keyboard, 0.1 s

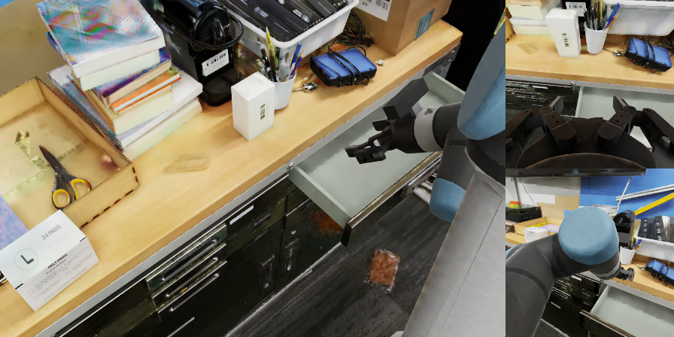R 218 746 643, -52 70 49, 68 0 73, 85. Camera 1176, 0 80 61, 100 0 0

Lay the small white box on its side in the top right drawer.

> a22 r14 w4 i1 j1
